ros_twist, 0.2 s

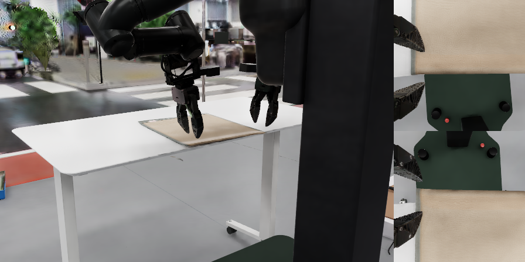R 190 -130 36, 2 17 -98, 100 -7 1, 57. L 213 156 35, 0 -18 -98, -100 8 -1, 59. Camera -814 881 378, 78 -57 -25, -59 -81 0

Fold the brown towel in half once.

right_twist: {linear: {x: -0.002, y: 0.008, z: -0.045}, angular: {x: 0.00, y: 0.01, z: -0.01}}
right_gripper: {position: 0.053}
left_twist: {linear: {x: -0.005, y: 0.009, z: -0.044}, angular: {x: 0.00, y: 0.01, z: 0.00}}
left_gripper: {position: 0.054}
